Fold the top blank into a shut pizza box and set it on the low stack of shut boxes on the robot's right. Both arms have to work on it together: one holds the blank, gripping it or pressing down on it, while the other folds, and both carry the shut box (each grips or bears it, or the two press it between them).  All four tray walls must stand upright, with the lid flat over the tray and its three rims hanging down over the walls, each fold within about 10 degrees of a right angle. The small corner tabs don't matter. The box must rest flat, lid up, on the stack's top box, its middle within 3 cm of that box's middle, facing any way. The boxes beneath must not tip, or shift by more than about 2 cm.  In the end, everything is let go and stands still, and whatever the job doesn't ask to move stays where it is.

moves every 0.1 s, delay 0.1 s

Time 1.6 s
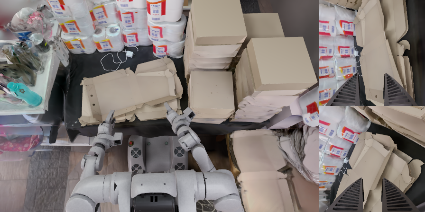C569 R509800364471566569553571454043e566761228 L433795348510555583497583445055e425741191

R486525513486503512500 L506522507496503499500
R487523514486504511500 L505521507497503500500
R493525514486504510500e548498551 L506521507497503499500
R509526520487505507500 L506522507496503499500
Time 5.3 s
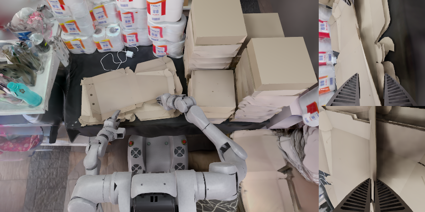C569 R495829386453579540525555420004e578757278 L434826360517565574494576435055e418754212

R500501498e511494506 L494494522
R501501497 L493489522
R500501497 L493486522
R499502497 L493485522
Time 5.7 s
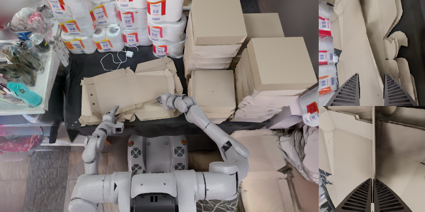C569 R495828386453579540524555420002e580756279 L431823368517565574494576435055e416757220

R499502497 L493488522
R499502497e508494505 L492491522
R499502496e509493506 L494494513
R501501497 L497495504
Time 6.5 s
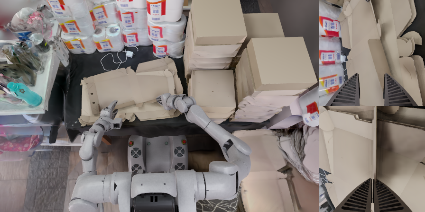C569 R496828384457580541527555421002e583753281 L431811367518564575494576436055e414756219

R503489481504492487498e515488509 L494489485497504500500
R512485501505488489497 L494490485497504500500
R516484513506487488497 L493493484498504500500
R511486511506486489498 L492496483498505500500
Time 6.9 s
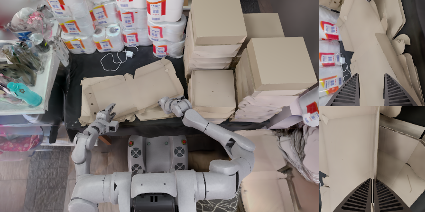C569 R499825379466585540547552429002e588749285 L429807361522566572491574434055e410752215

R508486515507486490498e513479522 L492500482498505500500
R508487517507486489499e512478523 L491502483498504501500
R509485529508486489498 L491505482497504500500
R507485536509486490498 L491506483497504500500
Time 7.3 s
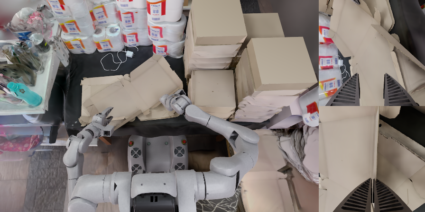C569 R502822385471586541567549445002e590742292 L426806355526568568486573433055e406748211

R502487537509486491499 L489509483497504500500
R499486537509486491499 L490510483497504500500
R497488540509485493499e494482526 L490510484498504500500
R497489544508484495499e492481527 L491509485498505500500
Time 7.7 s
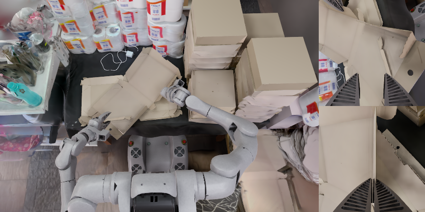C569 R503820398473585545582545465002e588737301 L422810348530570564482570431055e402744209

R499488543505487497499 L493509488498504500500
R498491536502489499499 L494507491
R496495526501491500499 L495504494499501499500
R496495521501493500499 L496504495499502499500
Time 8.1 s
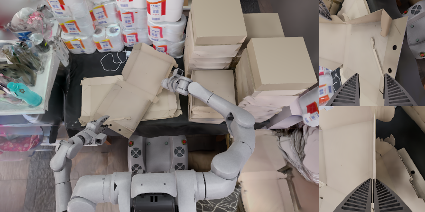C569 R504818413468584544587544479002e584732309 L420813344533572562479569431055e399742208

R495496514500494500499 L497502497
R495496510501496500499 L498501498
R495496505
R496498501
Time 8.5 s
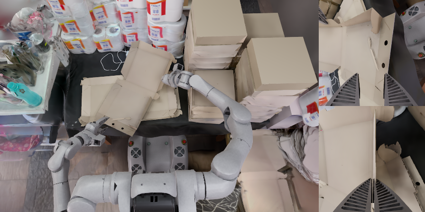C569 R504817417466584543588544483002e581730312 L419814343534572561478569431055e398741209

R496498500
R496498500
R496498500
R496498500
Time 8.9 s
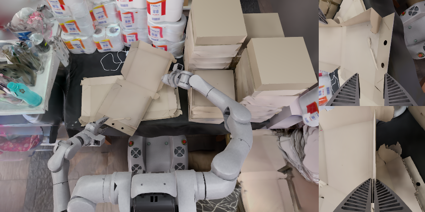C569 R504817417466584543588544484002e580730313 L419814343534572561478569431055e398741208

R497499500
R498499500
hold
hold
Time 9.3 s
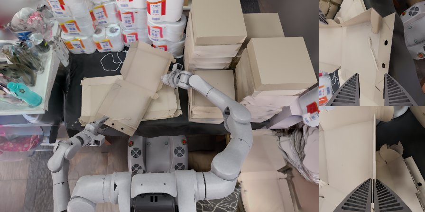C569 R503817417466583543588544484002e580730313 L419814343534572561479569431055e400741207

hold
L509504492500497500500
L518509484500494500500
L522514480499492500500
L521516480499491500500
L518521486500491500500
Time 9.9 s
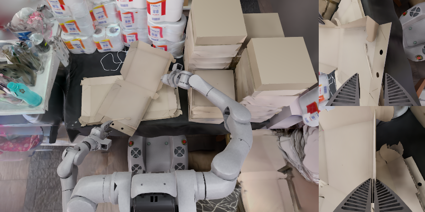C569 R503817417466583543588544484002e580730313 L427819336528572563484568429055e409742200

L515525491500491499500
L510519502500495499500
L506512511
L505504520
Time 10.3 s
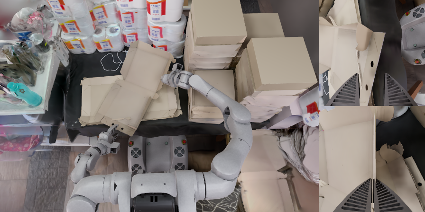C569 R503817417466583543588544484002e580730313 L433826336524572565490569428055e418745198

L507499523
L507492523
L507487522
L507484522
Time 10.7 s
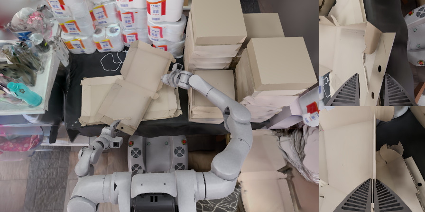C569 R503817417466583543588544485002e580730313 L436824344524572565490568428055e418749204

L507483521
L507487520
L507491520
L502494511
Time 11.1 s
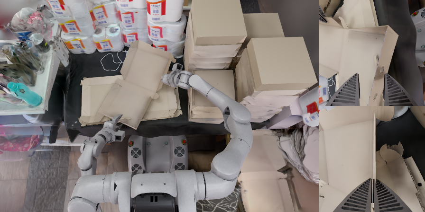C569 R503817417466583543588544485002e580730313 L439820351524572565489568428055e418753209

L500494503
L493475498497500500500
L487456496494500500500
L485456519494500501500
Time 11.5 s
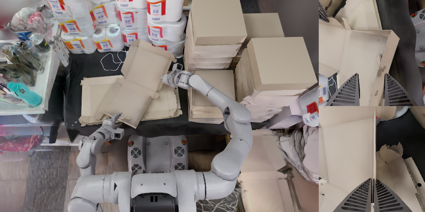C569 R503817417466583543588544485002e580730313 L437811350524575561490565424056e414754216

L488465539494501501500e459506564
L492482554494501500500e444493576
L491500557494501502500
L491518551495500502500
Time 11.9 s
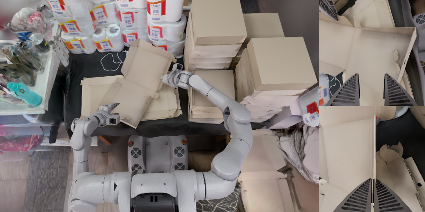C569 R503817417466583543588544484002e580730313 L435806366526581552488556418056e401754237

L495528546496499501500e480487553
L499540534e484487535
L493546525
L496534512
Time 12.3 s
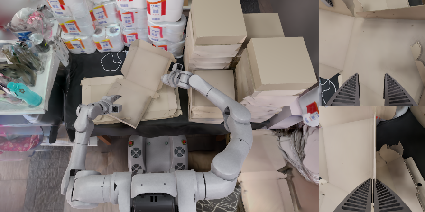C569 R503817417466583543588544484002e580730313 L434822380526583550489554416056e394751253

L498519504
L499510502e494495503
L500509500e492493503
L495505501
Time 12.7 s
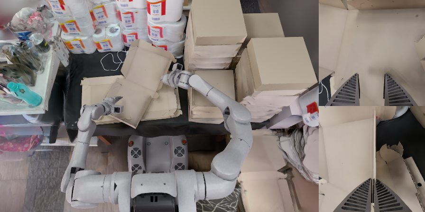C569 R503817417466583543588544484002e580730313 L435828381526583550488554416056e394750255

L496504501
L497504501
L497503500
L497502500
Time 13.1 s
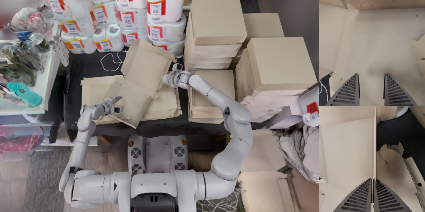C569 R503817417466583543588544484002e580730313 L435828381526583550488554417056e393749256

L497502500
L497502500
L497502500
L497502500
L497502500
L497502500
L497502500
L497502500
L497502500
L497502500
L497502500
L497502500
R497497502502498499499 L497502500
R494494503505497497499 L497502500
R491490504508496496499 L497502500
R490489505509496495499 L498502499
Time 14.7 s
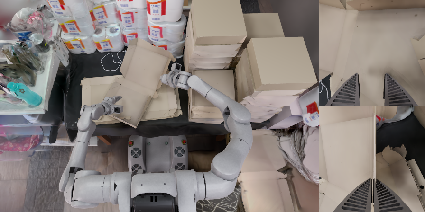C569 R501814418467582547590542490002e581730312 L434828382526583550488554417055e393749256

R488487505512494493499 L498502499
R485484505515493492499 L499502499
R483484503516493493499 L499502498
R483485502517494494499 L500503498
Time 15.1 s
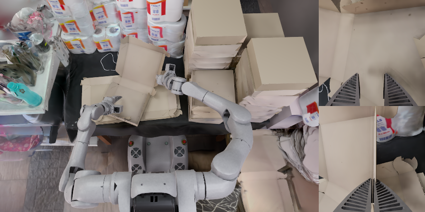C569 R494808420469574560594534507002e582731311 L434828382525583550489554417054e393749256

R484487500517494494499 L500503498
R484488498517494494499 L500502497
R484488497517493495499 L500502497
R484489495517493496499 L501503497
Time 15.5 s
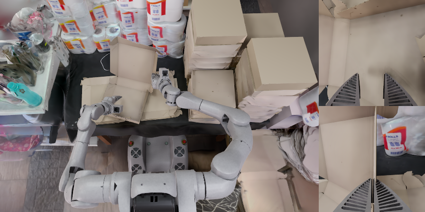C569 R487802420468559574595522523002e583735307 L434828382525583550489554417054e393749256

R484491494517493497499e500518482 L501503497
R484492493518494498499e498520481 L501503497
R485496490518494498499 L501503497
R485496490517493498499 L502503496
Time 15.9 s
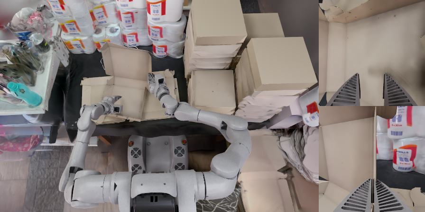C569 R481798417463540584593510536002e582741301 L433828382525583551489554417054e393749256

R485497489517493499499 L502503496
R485498488518493500499 L502503496
R486501487518493501499 L502503496
R488502486518493501499 L502503497
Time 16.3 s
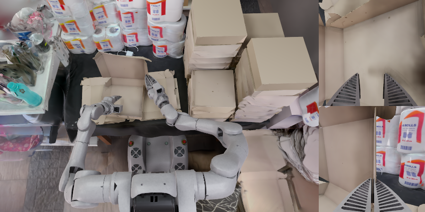C569 R477797414455518587589499546002e578748294 L433828382525583551489554417054e393749256

R492504480518497502499e470528474 L502503497
R495506474519500502499e458530470 L502503497
R497509474515501502499 L502503497
R496508480511500502499 L502502497
